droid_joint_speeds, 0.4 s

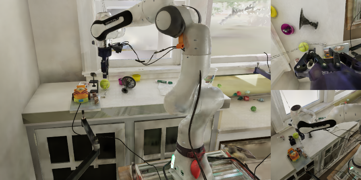R joints 2 4 29 -107 -2 111 -43, 503 300 125, 1 2 -100, -97 24 -1, 60. Camera -773 439 523, 91 -23 -36, -24 -97 0

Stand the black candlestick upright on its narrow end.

[-0.07, -0.06, -0.09, -0.06, 0.07, -0.01, -0.92, 0.32]
